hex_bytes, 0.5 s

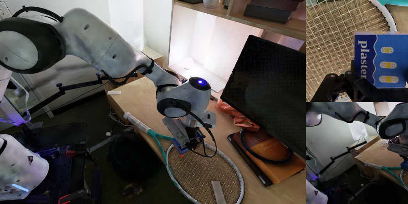R 152 630 388, 2 100 1, -48 0 88, 72. Camera 715, 0 69 72, 100 0 0

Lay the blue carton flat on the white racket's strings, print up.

8374EC8D87F77F378D312
